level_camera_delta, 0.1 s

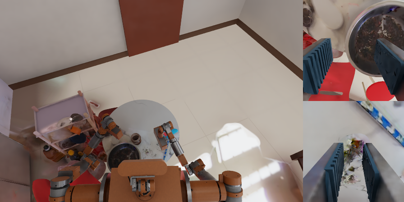R 36 1367 487, 0 100 1, 37 1 -93, 18. L -302 1210 497, -1 100 0, 81 0 -58, 43. Camera 1470, -2 83 55, 100 2 0

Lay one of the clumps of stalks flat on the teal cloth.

R500500500500500500495 L508503498500502499499
